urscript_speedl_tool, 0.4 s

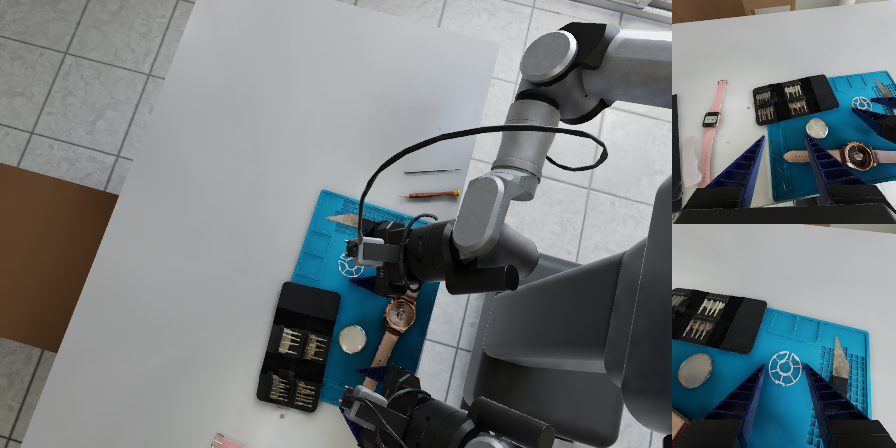R 32 958 147, -71 71 1, 1 0 100, 58. L 26 887 -62, -64 71 29, 41 0 91, 60. Camera 972, 0 98 22, 100 0 0

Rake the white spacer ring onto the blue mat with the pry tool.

speedl(in_tool([0.024, -0.001, -0.026, -0.01, 0.00, 0.00]), a=5) # right
rq_move(111) # right
speedl(in_tool([0.000, 0.000, 0.000, 0.00, 0.00, 0.00]), a=5) # left
rq_move(107) # left
